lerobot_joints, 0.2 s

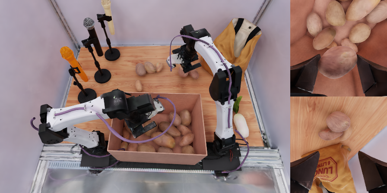R joints 19 124 121 -75 -3 -97, 454 -173 157, 19 11 -98, 87 44 22, 91. L joints -76 71 75 -77 -5 -13, 60 97 207, 16 -26 -95, -89 -46 -2, 81. Camera -200 15 947, 48 6 -88, 3 -100 -5
{"right_j1.pos": 19.4, "right_j2.pos": 123.7, "right_j3.pos": 121.2, "right_j4.pos": -75.3, "right_j5.pos": -2.8, "right_j6.pos": -96.6, "right_grip.pos": 100, "left_j1.pos": -76.3, "left_j2.pos": 71.4, "left_j3.pos": 74.8, "left_j4.pos": -76.6, "left_j5.pos": -5.1, "left_j6.pos": -12.5, "left_grip.pos": 89}

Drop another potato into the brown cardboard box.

{"right_j1.pos": 19.5, "right_j2.pos": 124.0, "right_j3.pos": 121.4, "right_j4.pos": -75.3, "right_j5.pos": -3.3, "right_j6.pos": -96.5, "right_grip.pos": 100, "left_j1.pos": -76.2, "left_j2.pos": 71.4, "left_j3.pos": 74.9, "left_j4.pos": -75.3, "left_j5.pos": -4.9, "left_j6.pos": -12.4, "left_grip.pos": 44}
